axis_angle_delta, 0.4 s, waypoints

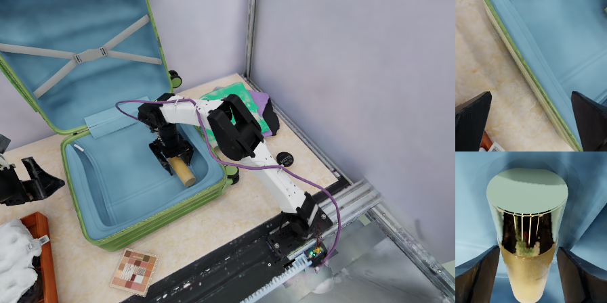R 386 -77 31, 0 7 -100, 11 -99 -7, 64. L 393 264 195, 64 -52 -56, -48 -84 24, 86. Camera -114 3 753, 52 -29 -80, -49 -87 0

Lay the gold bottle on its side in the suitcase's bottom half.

right position: -1.2 -0.4 6.0; rotation: -0.77 0.17 0.62 4.7; gripper: 6.4
left position: 0.0 0.0 0.0
